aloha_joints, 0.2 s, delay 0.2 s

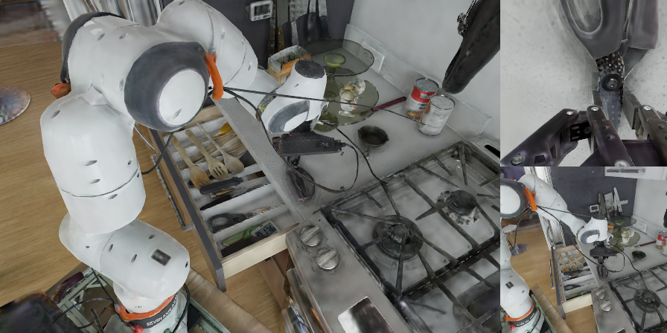R joints 10 6 -14 -134 14 147 -59, 540 -26 22, 11 9 -99, -67 74 -1, 24. Camera -89 -359 779, 52 41 -75, 62 -78 0
[0.176, 0.102, -0.245, -2.347, 0.252, 2.566, -1.023, 0.28]

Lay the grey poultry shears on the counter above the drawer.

[0.161, 0.150, -0.232, -2.297, 0.295, 2.555, -1.063, 0.45]
